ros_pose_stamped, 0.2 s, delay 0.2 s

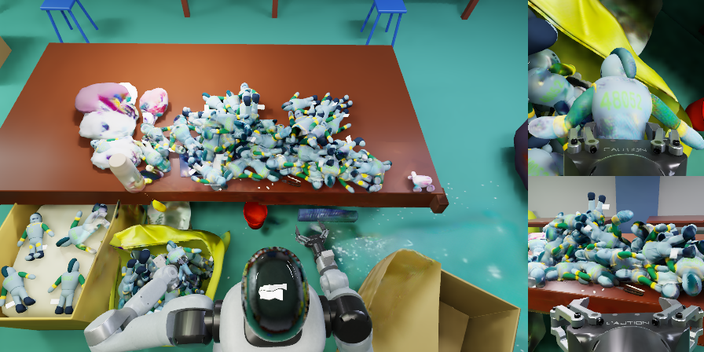R 408 -189 436, 94 19 -29, 19 -98 -2, 101. L 354 433 101, 49 3 -87, 53 -80 27, 67. Camera -81 33 1673, 51 -3 -86, -4 -100 1
right_pose: {position: {x: 0.4075, y: -0.1892, z: 0.4362}, orientation: {x: -0.800, y: -0.072, z: -0.592, w: 0.066}}
right_gripper: {position: 0.1010}
left_pose: {position: {x: 0.3542, y: 0.4330, z: 0.1007}, orientation: {x: 0.917, y: 0.308, z: 0.243, w: 0.066}}
left_gripper: {position: 0.0667}

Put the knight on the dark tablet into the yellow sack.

left_pose: {position: {x: 0.3378, y: 0.4386, z: 0.0874}, orientation: {x: 0.920, y: 0.307, z: 0.237, w: 0.063}}
left_gripper: {position: 0.0269}
